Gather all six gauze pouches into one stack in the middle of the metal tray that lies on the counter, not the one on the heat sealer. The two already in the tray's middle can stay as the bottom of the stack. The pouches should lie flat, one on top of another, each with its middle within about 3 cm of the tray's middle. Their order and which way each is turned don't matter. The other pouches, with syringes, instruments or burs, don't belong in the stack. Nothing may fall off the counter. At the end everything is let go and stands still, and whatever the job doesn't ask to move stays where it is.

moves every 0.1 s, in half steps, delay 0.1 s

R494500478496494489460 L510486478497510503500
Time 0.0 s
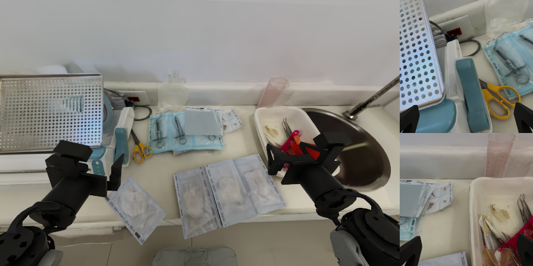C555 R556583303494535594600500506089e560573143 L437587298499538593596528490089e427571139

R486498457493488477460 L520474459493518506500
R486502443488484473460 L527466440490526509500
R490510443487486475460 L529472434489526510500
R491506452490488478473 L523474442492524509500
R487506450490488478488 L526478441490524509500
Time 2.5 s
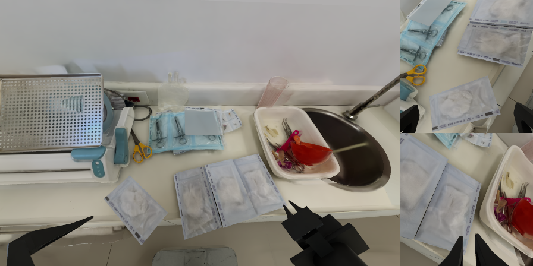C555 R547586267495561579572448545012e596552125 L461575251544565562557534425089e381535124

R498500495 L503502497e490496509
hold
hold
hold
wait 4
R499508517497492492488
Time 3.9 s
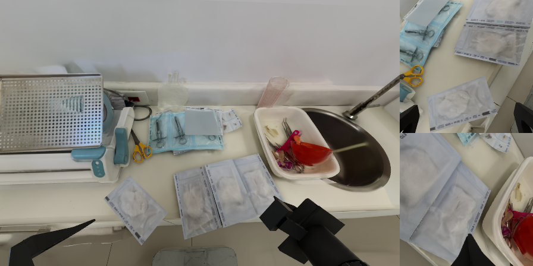C555 R546592273493566575554440558000e606555140 L462575250544565561556533424089e379534125

R495518576501472474500 Le490496509
R504516580501472472500e538518606 Le490496509
R507518584500472470500e524518600
R502516584501474472500
R494520578501472474500
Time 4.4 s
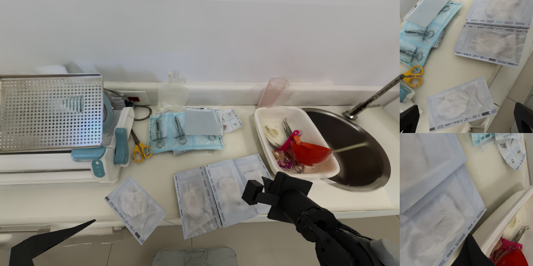C555 R544601287491570571524433570000e615560162 L462575250545565561556533424089e378533126

R501522581501472472500
R508528582501476472500e498516580
R507532579502478477500e483520564
R501534557502486486500
R493534536501492492500 Le487496510
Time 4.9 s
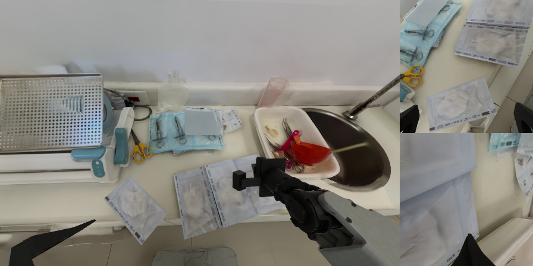C555 R544611301491573567494432573000e617562179 L462575250544565561556533424089e378533126

R499528522 Le487494510
R499514522
R504502511 L500516496508506508460
R506496501 L498532490518510514460
R509496484 L495542487522512519460
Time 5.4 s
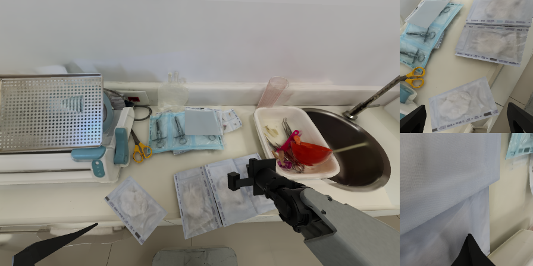C555 R543617303491574567491432573000e615564181 L462576250544564563553539425066e376532127

R510496472 L490548483521512518460
R514502458 L494542484521512518475e458466525
R518504453e513486455 L493540486521512518490e451468537
R517504462e507490459 L496538485520516520500
R510506467 L492534494524514519500
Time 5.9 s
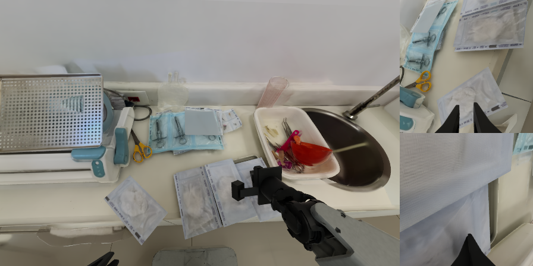C555 R545616296491573568491432573000e617561176 L461586246541558570538559429013e368525130

R505488483 L493528495525512518500
R504472491 L495530491521512518500e459484554
R506456487506496501500 L494528493522514519500e450482568
R513446480514494502500 L490528498525516522500e455486568
R524458456520494504515e531456430 L486526502523514521500
